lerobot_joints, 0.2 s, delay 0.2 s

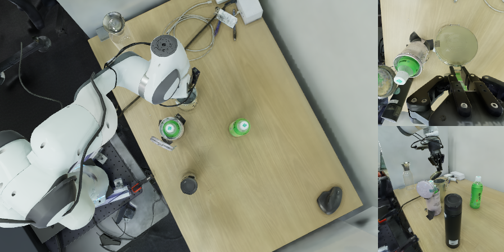R joints 14 2 -3 -131 -18 133 103, 516 53 242, 4 -21 -98, 99 15 0, 19. Camera 399 -127 1361, 4 6 -100, 81 -58 0
{"j1.pos": 13.8, "j2.pos": 2.4, "j3.pos": -3.4, "j4.pos": -131.4, "j5.pos": -18.4, "j6.pos": 133.0, "j7.pos": 102.8, "grip.pos": 21}

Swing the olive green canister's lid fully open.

{"j1.pos": 20.7, "j2.pos": 6.4, "j3.pos": 1.1, "j4.pos": -125.7, "j5.pos": -36.8, "j6.pos": 118.2, "j7.pos": 124.2, "grip.pos": 0}
